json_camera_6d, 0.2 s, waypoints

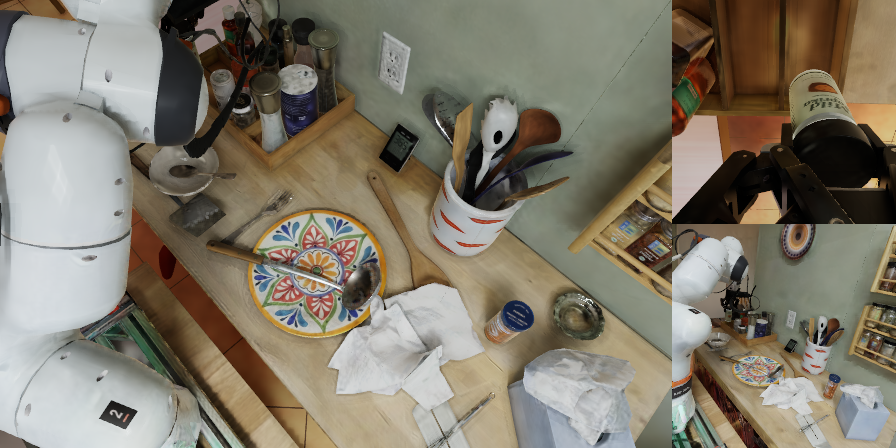R -342 -412 1000, -14 37 92, -71 61 -36, 50. Camera 824, 1 -49 -87
{"arm": {"position": [-0.342, -0.412, 1.000], "rotation": [0.693, 0.698, -0.181, -0.708, 0.610, -0.356], "gripper": 0.050}}

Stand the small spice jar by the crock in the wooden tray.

{"arm": {"position": [-0.341, -0.411, 0.998], "rotation": [0.693, 0.698, -0.182, -0.708, 0.610, -0.355], "gripper": 0.010}}
